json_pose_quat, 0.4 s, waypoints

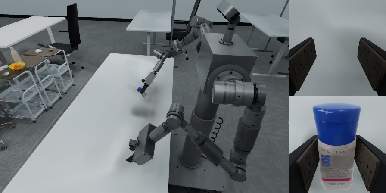R 394 -145 90, 48 42 -77, -1 -87 -49, 36. L 364 426 155, 56 -4 -83, -3 -100 2, 50. Camera 247 849 833, 10 -78 -62, -99 -13 0
{"right": {"position": [0.394, -0.145, 0.090], "rotation": [0.241, -0.938, 0.069, -0.240], "gripper": 0.036}, "left": {"position": [0.364, 0.426, 0.155], "rotation": [0.015, 0.957, -0.013, 0.290], "gripper": 0.050}}

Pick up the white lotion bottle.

{"right": {"position": [0.393, -0.137, 0.097], "rotation": [0.279, -0.905, -0.054, -0.317], "gripper": 0.000}, "left": {"position": [0.364, 0.427, 0.155], "rotation": [0.014, 0.957, -0.013, 0.290]}}
